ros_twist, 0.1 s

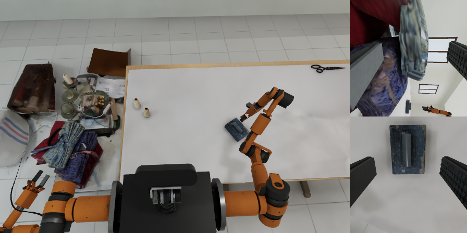R 516 -477 217, 12 7 -99, 52 -85 0, 71. L 242 701 132, 93 -37 -9, 8 -4 100, 71. Camera -82 -19 1359, 48 -2 -88, -4 -100 1

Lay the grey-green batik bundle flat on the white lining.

right_twist: {linear: {x: 0.000, y: 0.000, z: 0.000}, angular: {x: 0.00, y: 0.00, z: 0.00}}
right_gripper: {position: 0.073}
left_twist: {linear: {x: 0.033, y: -0.005, z: -0.010}, angular: {x: 0.00, y: 0.00, z: 0.00}}
left_gripper: {position: 0.072}
